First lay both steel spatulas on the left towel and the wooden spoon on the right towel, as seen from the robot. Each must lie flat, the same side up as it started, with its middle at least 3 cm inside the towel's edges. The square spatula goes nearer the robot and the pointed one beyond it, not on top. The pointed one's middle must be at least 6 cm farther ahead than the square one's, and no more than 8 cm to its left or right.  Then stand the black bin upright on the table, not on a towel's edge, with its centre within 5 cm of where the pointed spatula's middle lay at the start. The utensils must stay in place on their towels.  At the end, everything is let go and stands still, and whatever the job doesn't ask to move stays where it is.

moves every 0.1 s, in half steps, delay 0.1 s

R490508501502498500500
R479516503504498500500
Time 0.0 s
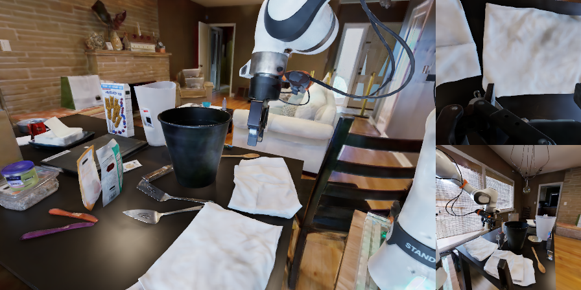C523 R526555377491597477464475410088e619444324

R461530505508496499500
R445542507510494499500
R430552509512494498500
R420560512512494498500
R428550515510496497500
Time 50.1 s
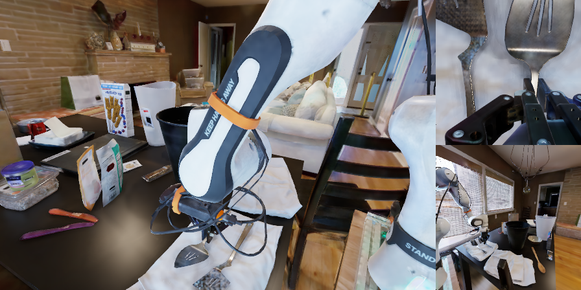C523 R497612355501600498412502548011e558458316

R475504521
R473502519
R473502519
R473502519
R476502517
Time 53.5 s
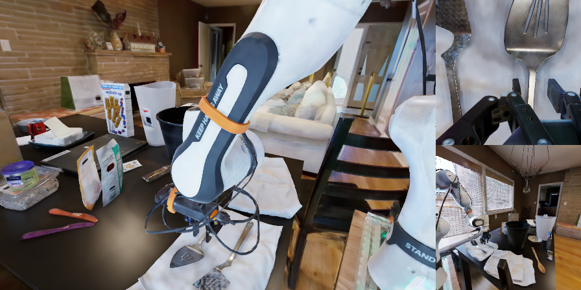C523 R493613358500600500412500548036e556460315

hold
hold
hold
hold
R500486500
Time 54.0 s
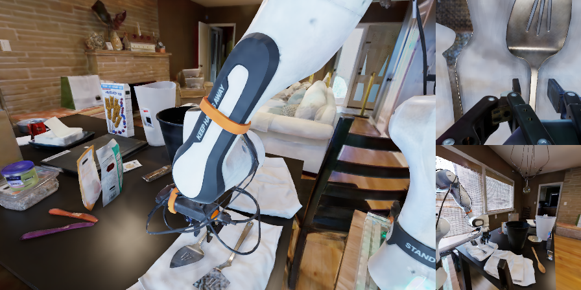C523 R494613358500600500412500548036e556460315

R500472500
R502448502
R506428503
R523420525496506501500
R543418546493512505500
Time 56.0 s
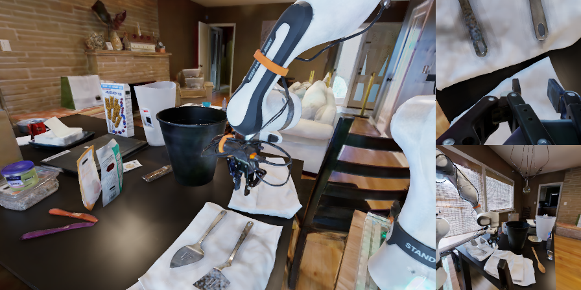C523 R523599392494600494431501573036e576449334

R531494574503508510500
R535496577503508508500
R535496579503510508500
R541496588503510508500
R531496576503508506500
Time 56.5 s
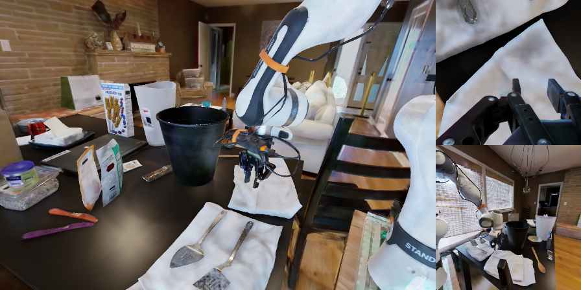C523 R533599403490599494438499578036e577449338

R530498582503508506500
R531498589501510506500
R538500599501512506500
R530502586501510504500
R525504592502510502500
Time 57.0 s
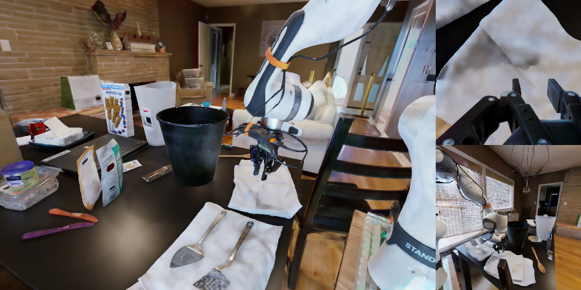C523 R542599414485599493445498584036e577450343

R520506597502512502500
R521510609501516504500
R514510595504512502500
R510514600502512502500
R503516605501512504500
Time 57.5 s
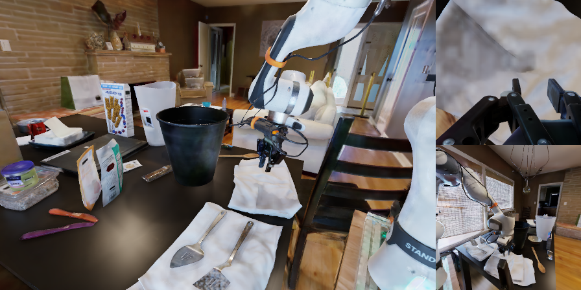C523 R548598427482598494455498589036e573453348

R500518617501516504500e438556561
R500518601502510502500
R491522602502512502500
R481524604500514504500
R476524614499516506500
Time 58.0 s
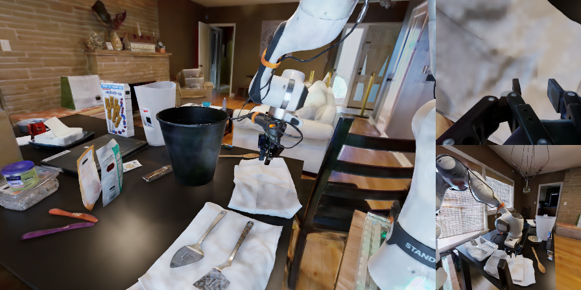C523 R550598441479598495464498593036e567458355

R478526598500514504500
R472530599500514504500
R463532600500516504500
R456534609498518504500
R462534592498514504500
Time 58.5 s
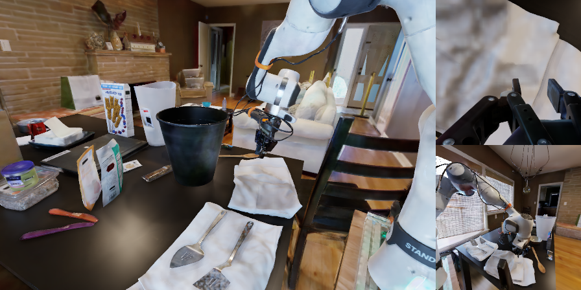C523 R547598456476597496473497596036e562465362

R456536593498514504500
R450538597498514504500
R443538604497516506500
R451538587497512506500
R447542586497514506500
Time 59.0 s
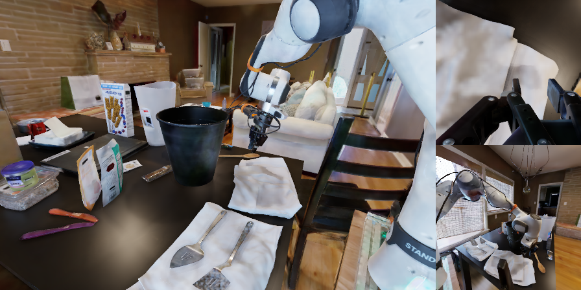C523 R541598470474597497482498598036e558473370

R445544584497514506500
R441542583497514506500
R452542565497510506500
R457542557497508506500
R459542551497506508500
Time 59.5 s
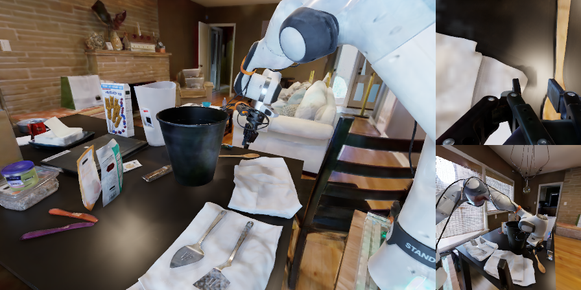C523 R536599482473596498490499599036e556481376

R460540549497506508500
R460538543497506508500
R463538538497506508500
R468538528497504508500
R469538526497504508500
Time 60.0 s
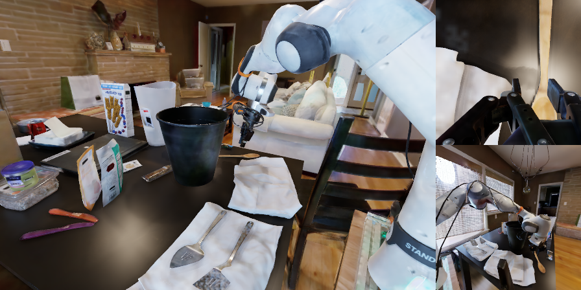C523 R532600488472596499493499600036e556486379

R471538525497504508500
R469538526497504508500
R469538526497504508500
R469538522497502508500
R474538517497500508500
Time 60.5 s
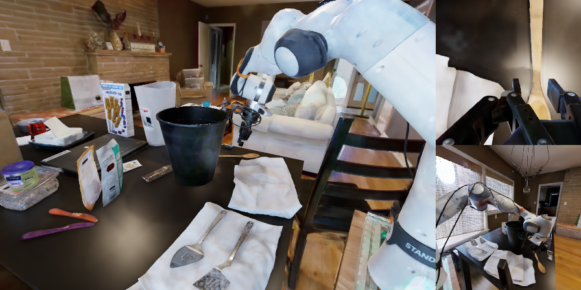C523 R531600491472596500496499600036e556488381

R474538513497500508500
R476538511497500508500
R477536509497500508500
R477536509497500506500
R483532508
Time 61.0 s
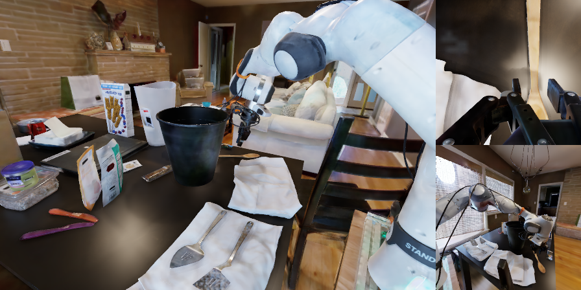C523 R529601491471596499496500600036e556490382

R489524507
R493512505
R498500504
R500494500
R500492498
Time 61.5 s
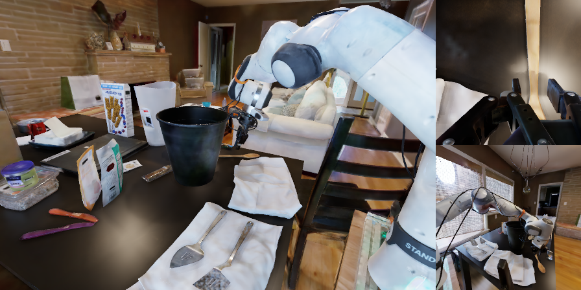C523 R527606493470595498496500600036e556494384

R502494496
R503494494
R503494494
R503496494
R503496494
R503496494
R503496494
R503496494
R505498495
R505500495
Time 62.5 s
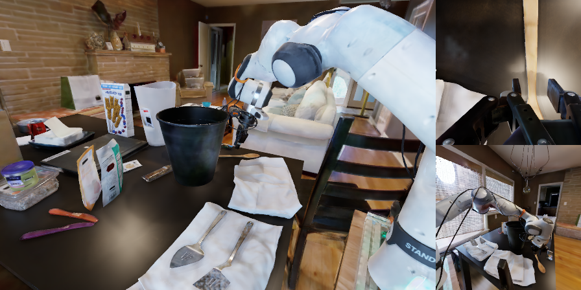C523 R527605493469595499496500600036e556494384

R502502496
hold
hold
hold
hold
hold
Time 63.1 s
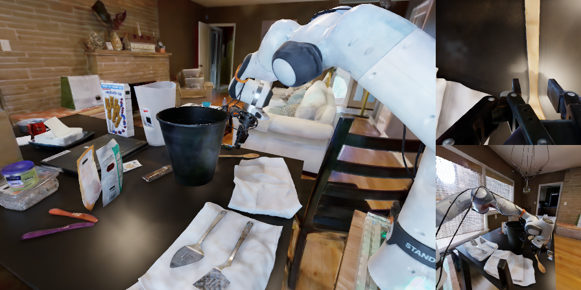C523 R528605492469595498496500600036e556493384

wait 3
R503512504
R505524511500500496500
R504540515501498492500
R503552521501498490500
R503554525501498488500
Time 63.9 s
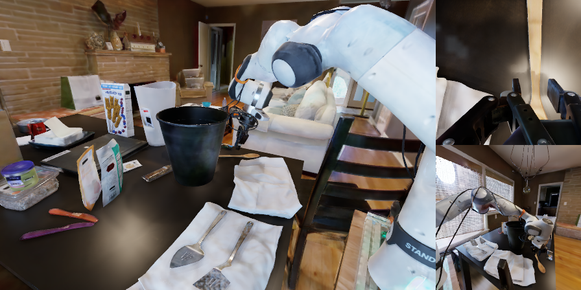C523 R528606492470595498495501600036e556494384

R501554526503498490500
R499550528503500492500
R499542528505500495500
R498538530
R496534530
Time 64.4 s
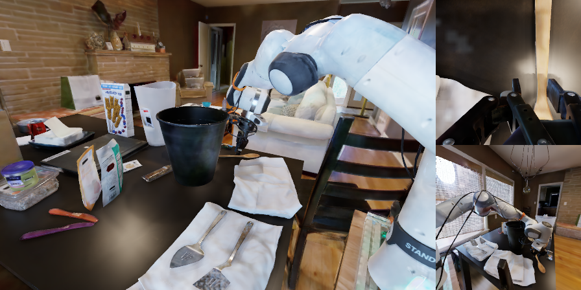C523 R529613491473596496494502600036e554498385

R494528530
R495526528
R493526527
R493524527
R493524527
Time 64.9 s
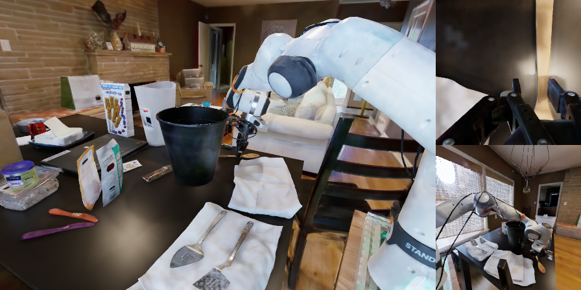C523 R529615492474597497494502600036e554500386

R493524527
R493524527
R493524527
R493522527
R493520527
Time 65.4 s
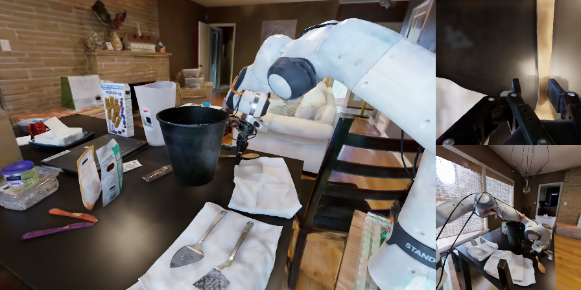C523 R529616492475597497494502600036e554501386

R491518527
R491516527
R493514523
R494510517
R495504509
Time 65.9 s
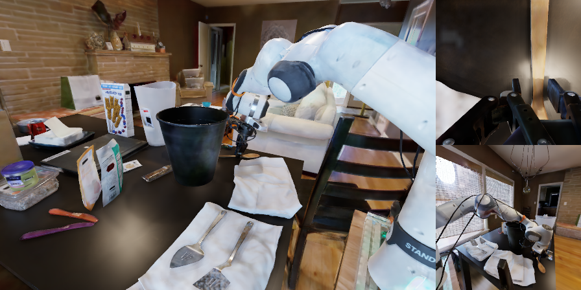C523 R529618494475597498493500600036e555503387

R493500505
R494498501
R496496498
hold
R502498496
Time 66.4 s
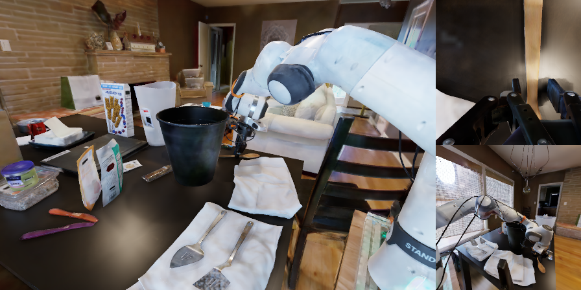C523 R528619495474597499494500600036e555504388

R502498496
R502498496
R502498496
R502498496
R502498496
R502498496
R502498496498500500464
R502498496498500500464
R502498496498500500467
R502498496498500500476
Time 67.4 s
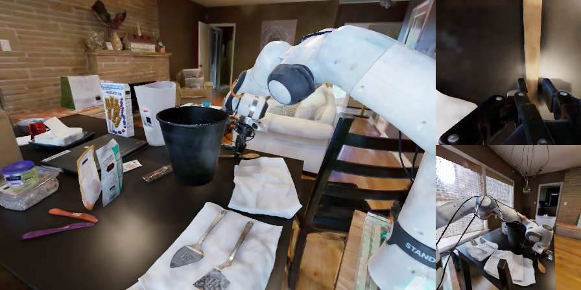C523 R528619495474597499494500600020e555504388

R502498496498500500485
R502498496498500500487
R502498496500500500487
R502498496500500500487
R500498496
R500498496
R500498496
R499498496
R499498496
R496498498
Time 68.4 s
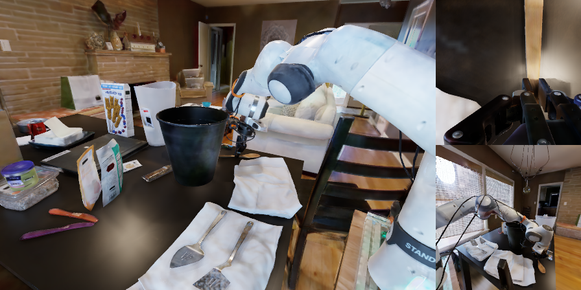C523 R529619495474597499495500600014e555504388

hold
hold
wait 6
R500486500
R500470500
R502444500
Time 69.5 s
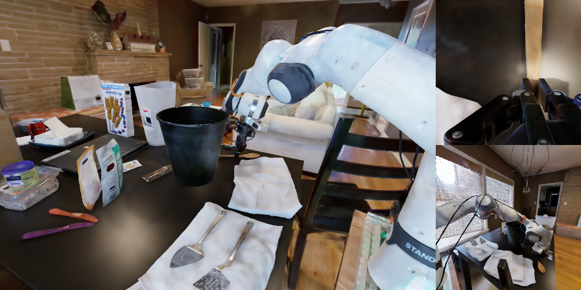C523 R528618495474597499495500600014e555503388

R502422496
R523406477
R541398461
R564422441494486497490
R578448427494472497490
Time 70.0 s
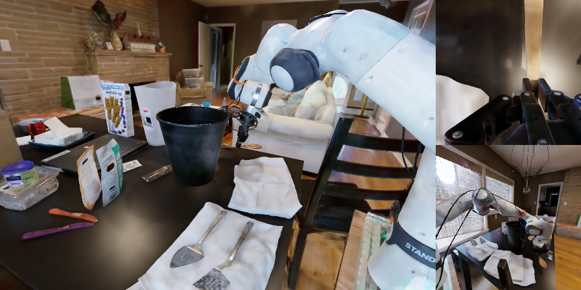C523 R531604495473596501496498600014e555494384

R576472427494468497490
R578488425496462498490
R576492423497460496490
R572492426499460496490
R564490419498458498490
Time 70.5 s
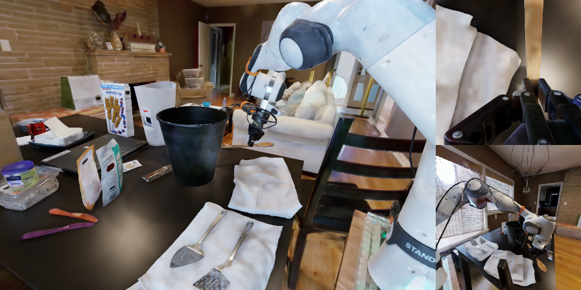C523 R544599484474596494477499597014e559483380

R559488415498454498490
R550486422500458498490
R541488416500458498490e530440466
R535488414502456496490e531438462
R530490421502460496490
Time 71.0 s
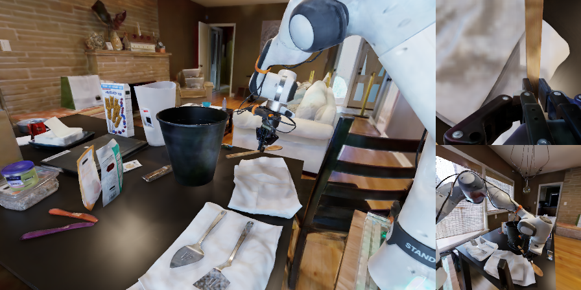C523 R554599469476596486454501589014e562475375

R516492419504460499490
R508494416506462499490
R504496416506462499490
R503500414506462497490
R503502414506460497490
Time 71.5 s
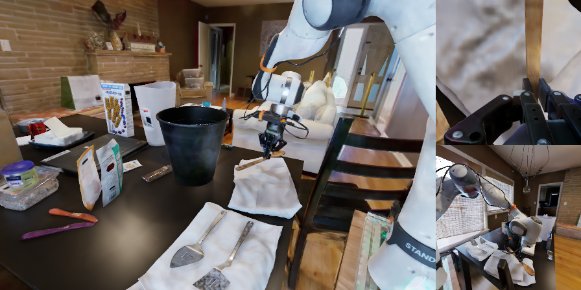C523 R556600452479596480435502576014e565467368

R503502426506464497490
R503512442506468499490
R505520460508472499490
R507524477508474499490
R506526497508482497490
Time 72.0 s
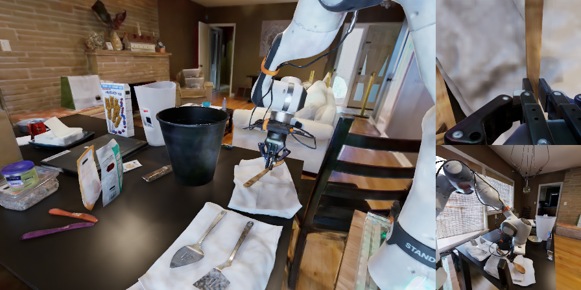C523 R555604436483596476422502562014e566462362

R505522511508488497490
R503520523508494499490
R504520529508496499490
R506520533508498499490
R506524535508498499490
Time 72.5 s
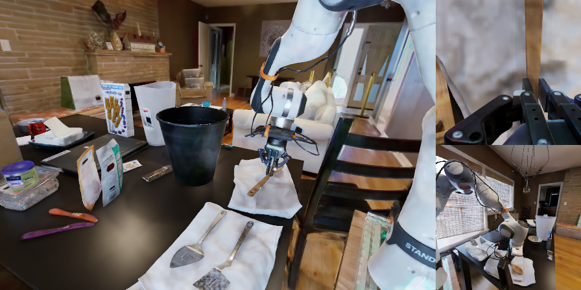C523 R555608432485596475418502557013e566462362

R504526535506498497490
R504526535506498497490
R503520537508498497490
R501516538508498499490
R501510538508500499490
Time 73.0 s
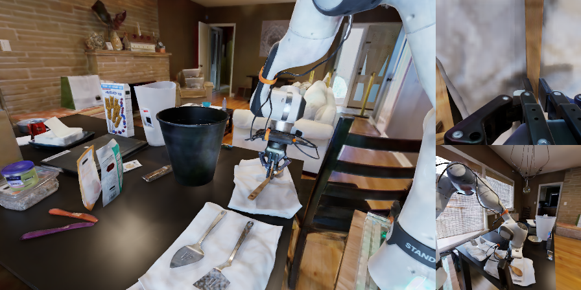C523 R556611431485596475418502557013e565464363

R501508538508500499490
R501506538508500499490
R501506538506498499490
R500506534
R499504526
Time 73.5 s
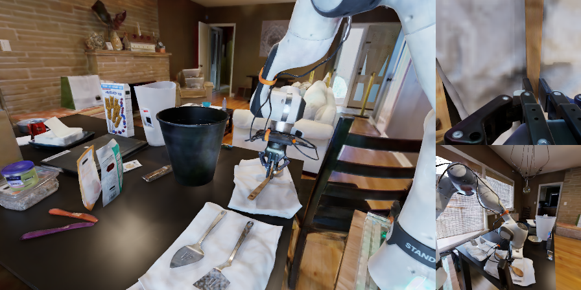C523 R556612434485596477418501557013e564464364

R500504516
R499502506
hold
hold
R499498496
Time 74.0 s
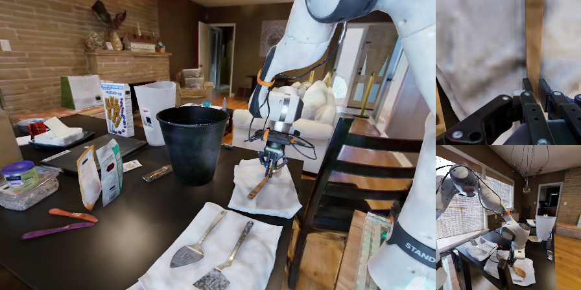C523 R556613437486597478418501557014e563466366

R499496496
R500496496
R499496496
R500496496
R500496496
R499496496
R499496496500500500520
R499494496500500500520
R500494496500500500519
R500494496500500500511
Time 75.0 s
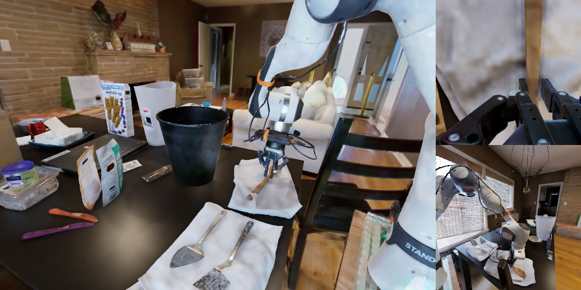C523 R556613437486597478418501557026e563466366

R500496496
R500496496
R503498494
R503500494
R505500495
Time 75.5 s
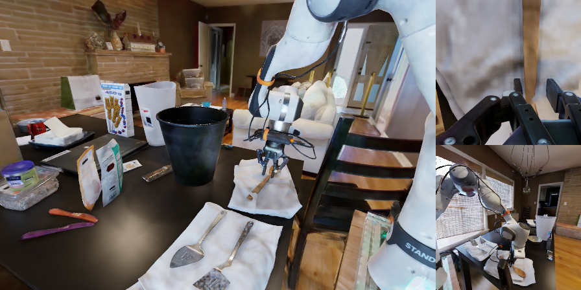C523 R556612437485597479417500556033e564466365

R504500497
hold
hold
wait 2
R500486502
R500472500
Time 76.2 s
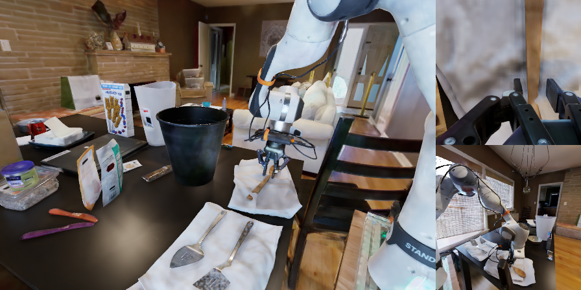C523 R556612436486597478417500556033e564465365

R500446500
R496426498
R489400491
R482382484
R465368471505504505506
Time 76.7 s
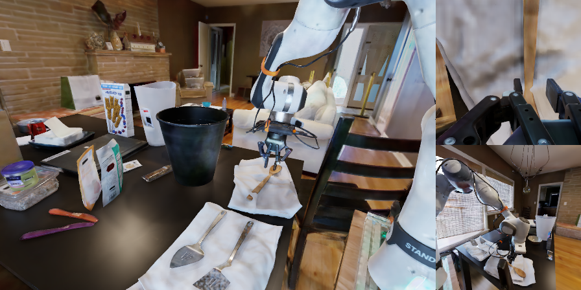C523 R557602437488597479417501555033e569460360

R451360460511504505506
R434360445517504506509
R423362440521504509505
R415364437523504511511
R413362439524504515505
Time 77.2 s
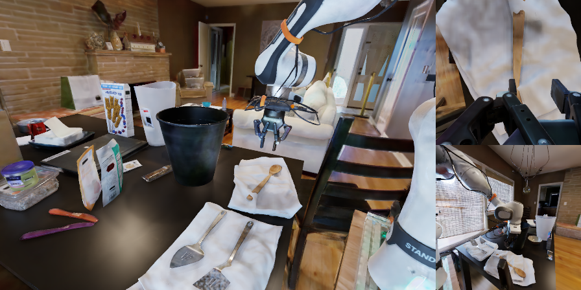C523 R549578431492599487416500555045e591447347

R412360443524504515510
R414356447526504515505
R415360457527506511511
R418368464525506507507
R421400486518506504507
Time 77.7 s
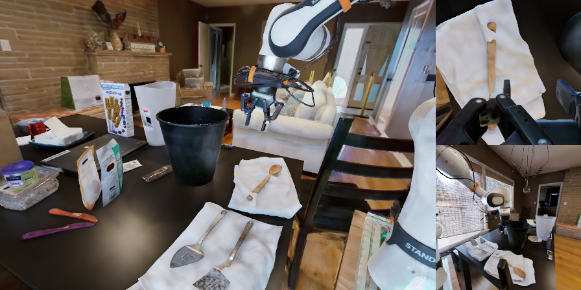C523 R532554421485599503417486553058e618445339

R427430507512504499500
R436456526508504497500
R454474531505504495500
R456488533501506494500
R456494533499506494500
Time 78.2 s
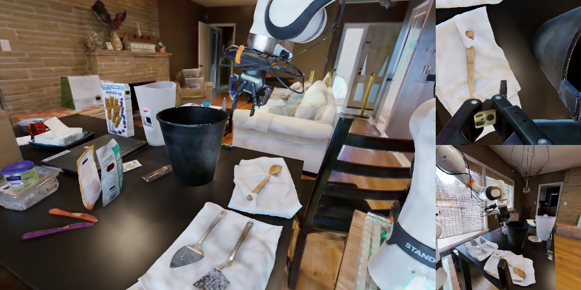C523 R521542419482598510417479552062e619445337

R454496533499504496500
R452498530499504496500
R456498529
R458498527
R463498526
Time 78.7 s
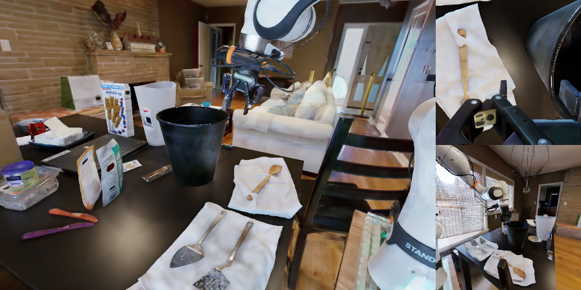C523 R516542423483598511418480553062e613444338

R463498526
R463498526
R467498522
R471498519
R476498515
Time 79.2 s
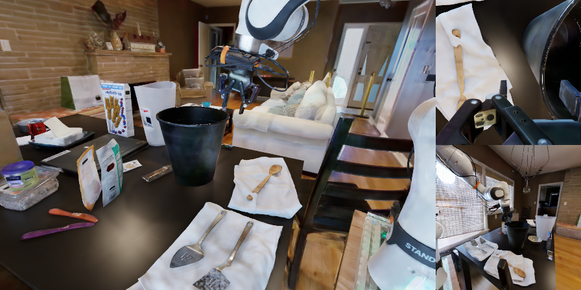C523 R513543425484598512418480554062e608444339

R478498513
R482498512
R489500509
R496500503
hold
